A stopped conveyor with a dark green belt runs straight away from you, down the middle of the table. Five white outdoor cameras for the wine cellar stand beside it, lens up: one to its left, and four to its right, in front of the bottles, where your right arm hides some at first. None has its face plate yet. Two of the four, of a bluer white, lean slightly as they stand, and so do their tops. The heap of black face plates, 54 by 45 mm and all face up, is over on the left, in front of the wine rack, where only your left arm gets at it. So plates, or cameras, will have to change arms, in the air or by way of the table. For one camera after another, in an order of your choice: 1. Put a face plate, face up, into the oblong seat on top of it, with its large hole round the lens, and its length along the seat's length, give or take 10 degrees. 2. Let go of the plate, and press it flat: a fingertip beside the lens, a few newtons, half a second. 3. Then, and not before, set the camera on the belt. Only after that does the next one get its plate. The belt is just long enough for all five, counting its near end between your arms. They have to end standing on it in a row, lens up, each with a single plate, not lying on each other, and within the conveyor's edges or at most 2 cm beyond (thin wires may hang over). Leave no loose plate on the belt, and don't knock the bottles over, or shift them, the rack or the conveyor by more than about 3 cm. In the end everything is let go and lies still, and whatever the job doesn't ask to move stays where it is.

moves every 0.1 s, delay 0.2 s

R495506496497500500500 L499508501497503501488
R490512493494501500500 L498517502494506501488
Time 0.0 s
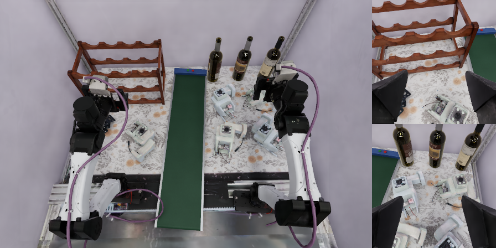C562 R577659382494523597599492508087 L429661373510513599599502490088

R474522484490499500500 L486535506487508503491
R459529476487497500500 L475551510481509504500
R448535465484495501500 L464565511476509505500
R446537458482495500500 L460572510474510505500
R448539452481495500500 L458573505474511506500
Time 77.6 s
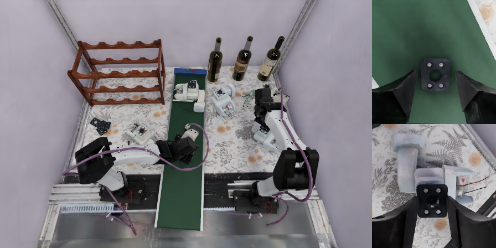C562 R596715366555576534570481431043 L498738339534577554584501446060

R499507497
R499504499
R500502500
hold
hold
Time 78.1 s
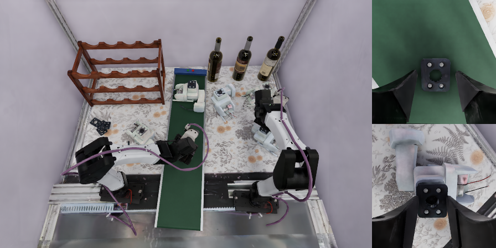C562 R596717366553578533571481432043 L497738339534578553584501446060

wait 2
R500504499498501500500 L499487500
R501507499497501500500 L498474499
R501506499 L487461506499497501515
R501503499 L479447514499494500515
R501501499499501500524 L461442524499488499511
R501500499499501500524 L443447530499483500500
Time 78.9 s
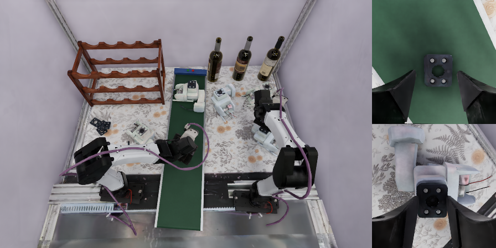C562 R596718366553578532571480432043 L495733339532578553585502447074

R501501500500501500519 L430456530497480501500
R501501502 L426460527497479501500
R501501502 L427465529497478500500
R501501502 L428469530497477499500
R501501502 L428479531496476500500
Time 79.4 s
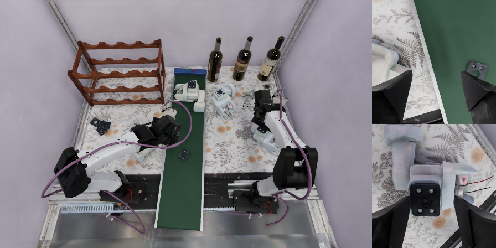C562 R596718365553579532571479433065 L471716354515577562597501476074

R501501502 L428487531495476500500
R498492503 L427491527496477499500
R495482504 L426493525497477498500
R492477506 L425495522498477498500
R489473507503502499500 L425494522499477497500
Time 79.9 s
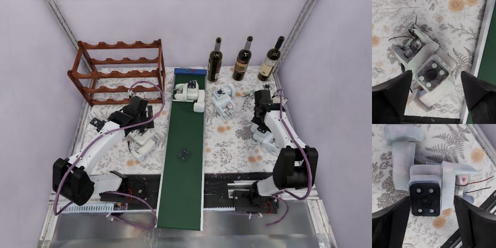C562 R596718365553579531571479433065 L443713367492579561599501512074

R480480508504502499500 L425496523501478497500
R470490509503501499500 L424498525503479497500
R473504505 L425502526504481498500
R482513499499500498500 L424504527505482498500
R495509494 L431505526505485499500
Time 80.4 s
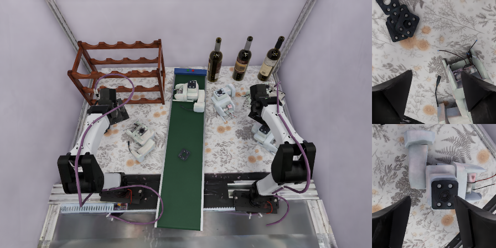C562 R590715370552579533571481432065 L410717372470582549587503549074

R501507492499501498500 L436505524506488499500
R501501494 L456509520505493499500
R500497497 L472512516504497499500
R500496497 L488508515504501499500
R499496496 L496505513503503498500
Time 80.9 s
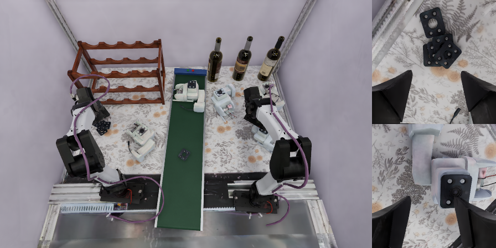C562 R588720370552580531571479432065 L385726376460583538573503568074

R500496496 L499500509503503498500
R500495496 L500498506502503498500
R500495496 L500497505502502499500
R500495496 L500496504502502499500
R499495496 L499496504502502499500
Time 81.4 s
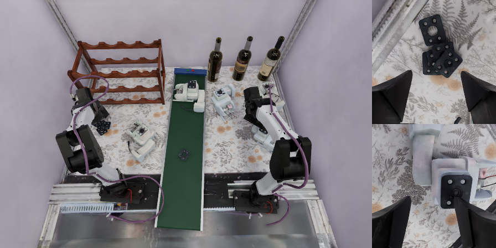C562 R588720370553579531571479432065 L383729378461583539573503568074

R499496496 L500496504502502499500
R498496497 L500497504502502499500
R499497498 L499497503
L499497503
L499497502
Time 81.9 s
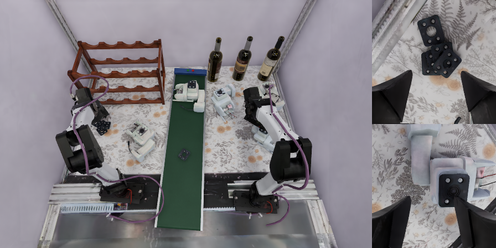C562 R588719369554578531570479432065 L383729379462583540574502567074

L500497502
L500497502
L499497501
L499497501
L499497501
L499497501
L499497501
L499497501
L500498501
hold
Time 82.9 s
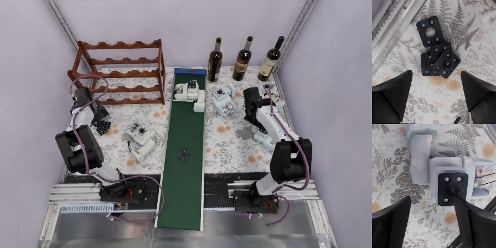C562 R588719369554579531570479432065 L383729379463583541575501566074

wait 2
R499504500
R499508500500500501500
R498512496498500502500
R497514494496501503500
R496513496497501504500
R496515494496501504500
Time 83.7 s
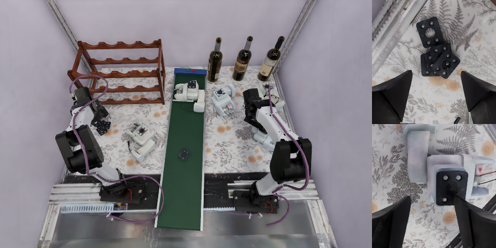C562 R588721367554579529570477432065 L383729379462583541575501566074

R496515494496501504500
R496515494496501504500
R496514494496501504500
R496514494496501504500
R496514494496501504500
R496514494496501504500
R496501501500500502500
R496489508505499500500
R495480509505499500513
R494472510506499500513
R498468513509498496509
R503465516513497493500
R512465515520495486500
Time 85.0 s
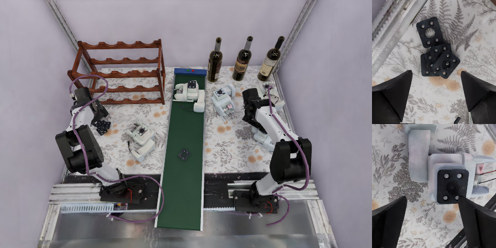C562 R587719368554579530570478432078 L383729379462583541575501566074

R522462516527494480500
R528469510528495477500
R530471510527496478500
R525484511522498483500
R520495511517499488500
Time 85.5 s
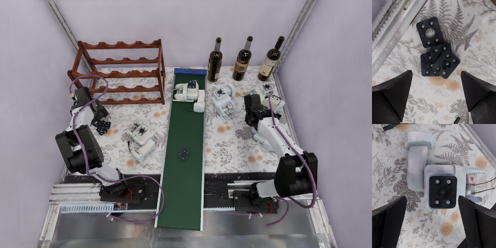C562 R591716367560565546572481433078 L383729379462583541575501566074

R515505511511500492500
R514512509506501494500
R513506509504502495500
R511502508503502495500
R509494508503502495500
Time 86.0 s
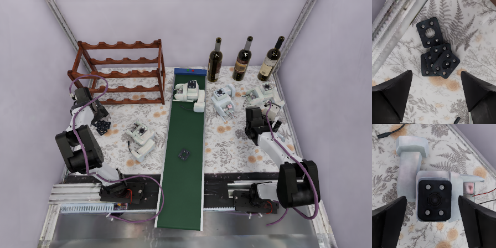C562 R596724365564556553572480434078 L383728379462583541575501566074

R508490508504501496500
R508488508504501496500
R508488507504501496500
R508489507504501496500
R508489507504502496500
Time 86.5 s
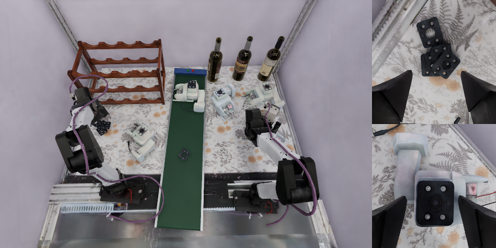C562 R596725365564555553572480434078 L383728379462583541575501567074

R507489506503502496500
R505491504502501497500
R503493503
R501495503
R500496503
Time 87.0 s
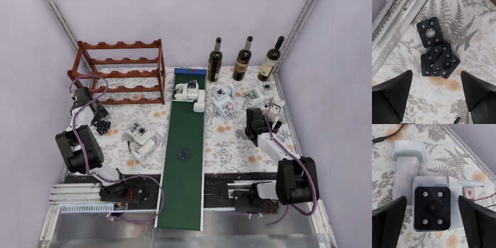C562 R598724366567552553571479433078 L383728379462583541575501567074

R499496503
R499497503
R499497503
R499499502
hold
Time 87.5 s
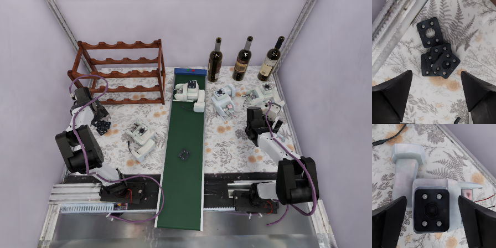C562 R598723367567551554570479432078 L383728379462583541575501567074

hold
hold
R499501500500500500460
R499501500500500500460
R499501500500500500460
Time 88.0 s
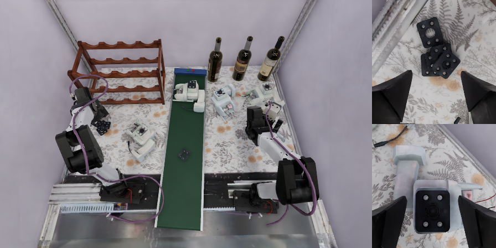C562 R598722367567551554570479432072 L383728379462583541575501567074

R499501499500500500460
R499501499500500500460
R500501499500500500460
hold
hold
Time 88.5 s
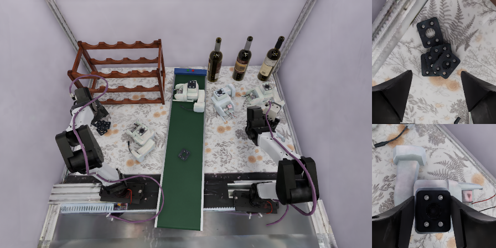C562 R598722367567551554571479432051 L383728379462583541575501567074

R501481500503501499490
R503462502505502499490
R499443500505502498490
R495428498505501498490
R478429496502497498490
R462439494498493498490
R447447494496489499490
R443450494496488499490
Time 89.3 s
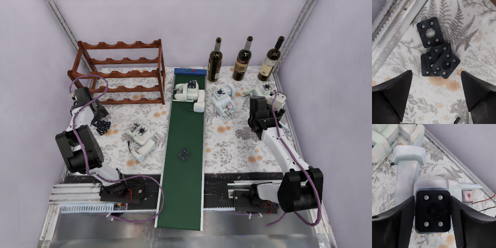C562 R593699371565546560573484433051 L383728379462583541575501567074

R438458498497487499490
R434465503498486499490
R429478506498486498490
R426485509499486498490
R424492506499487498490
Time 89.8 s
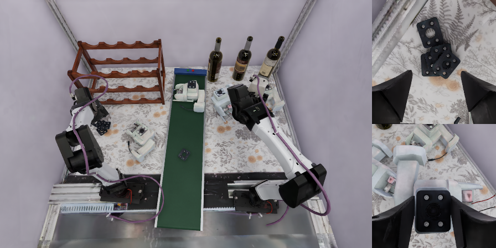C562 R567682374551547572585485450051 L383728379462583541575501567074

R424495504500487499490
R424496498500487499490
R425496494501488499490
R425496489501488499490
R425496486502488499490
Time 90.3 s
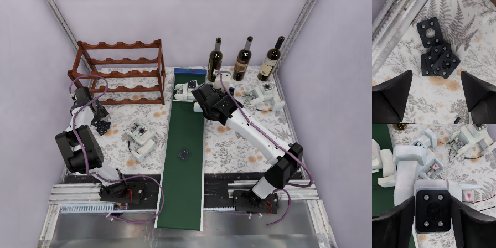C562 R533680377533548581594484471051 L383728379462583541575501567074

R425501485502489500490
R424505487503489500490
R433516500503492501490
R443526511503495501490
R462533528503499502490
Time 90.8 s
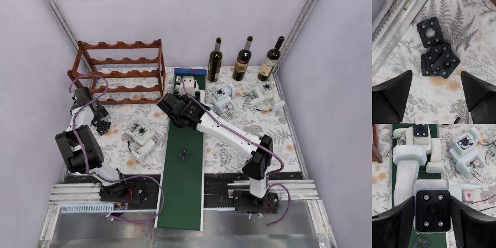C562 R497683372515548586598485491051 L383728379462583541575501567074

R472535540504501502490
R488536537501501501490
R499536532499501498490
R504530519496500497490
R504527508495498496490
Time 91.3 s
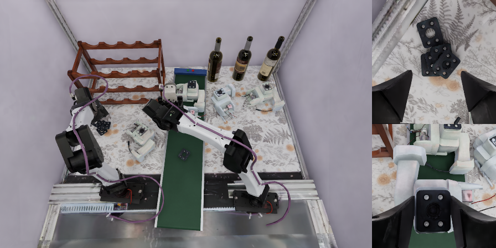C562 R487701383516548586598483491051 L383728379462583541575501567074

R501520501495497497490
R501514499496497498490
R501507500498498499490
R501505501
R502505501
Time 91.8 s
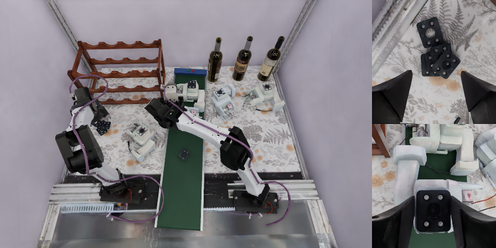C562 R488706384517550585598480492051 L383728379462583541575501567074

R502504501
R502503500
R502501501
hold
hold
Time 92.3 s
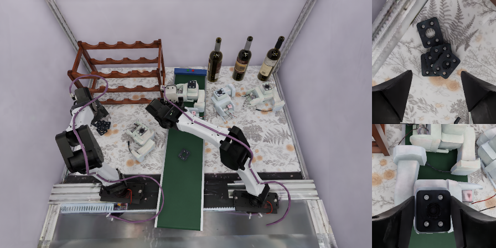C562 R488708385517551584598479493051 L383728379462583541575501567074

R500498499
R500497499
R500497499
R500497499
R500497499
R500497499
R500498499
R495499504501500502490
R490500509502500503490
R490510510
R491520510501500501490
R494524508
R498527505498500497490
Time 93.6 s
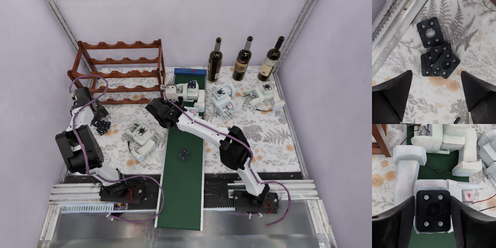C562 R486708386515550585598482493051 L383728379462583541575501567074

R501533500494499495490
R502537497492498494490
R502532497493499495538
R502526498494499495538
R502521500495499496535
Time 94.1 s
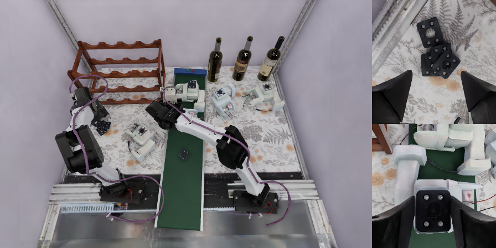C562 R486714386515552584598480495051 L383728379462583541575501567074

R502521499495499496500
R502520499496500496500
R502519499496500496500
R501518499496500497500
R499501493496499497500
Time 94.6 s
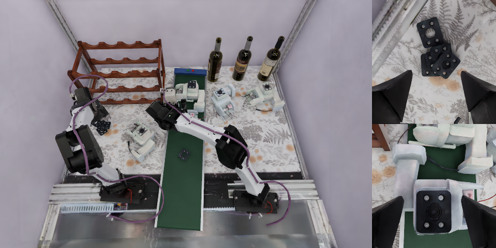C562 R486716386516553583598478495087 L383728379462583541575501567074

R497482487497500497500
R489465485499499500500
R480451486502498504500
R477457477502489508491
R475469467502481511491
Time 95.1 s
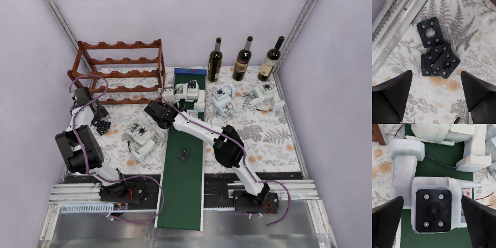C562 R485712385517555581597475497087 L383728379462583541575501567074

R486493444497468510493
R490493431497458514500
R496492421496451517500
R495492419495447518500
R500498424493447517500
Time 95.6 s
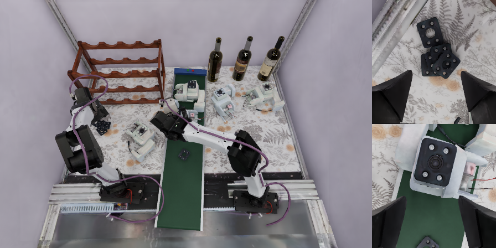C562 R489717367496564576594477525078 L383728379462583541575501567074

R506506427491448514500
R508509438492455512500
R507508447494461511500
R497503471498473511500
R489502486501482510500
